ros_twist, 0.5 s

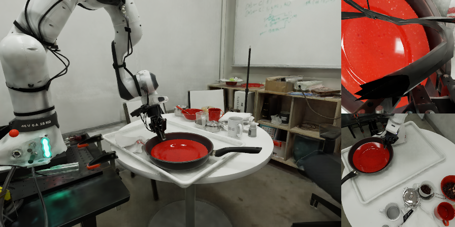R 485 18 60, 5 -41 -91, -13 90 -41, 25. Camera 32 -776 450, 52 81 -28, 84 -55 -3

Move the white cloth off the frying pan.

twist: {linear: {x: 0.000, y: 0.001, z: 0.004}, angular: {x: 0.00, y: 0.00, z: 0.00}}
gripper: {position: 0.024}
